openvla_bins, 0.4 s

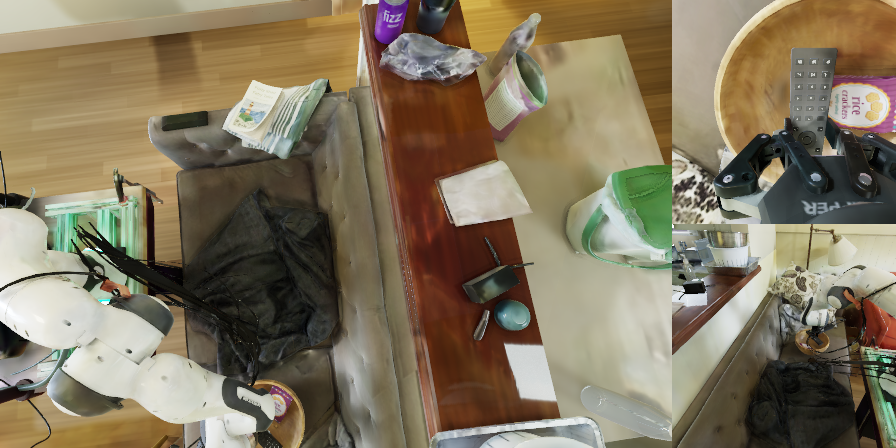R -261 680 1094, 5 34 94, 66 -71 23, 44. Camera 1354, 0 -21 -98

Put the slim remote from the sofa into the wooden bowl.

127 134 160 135 124 121 12
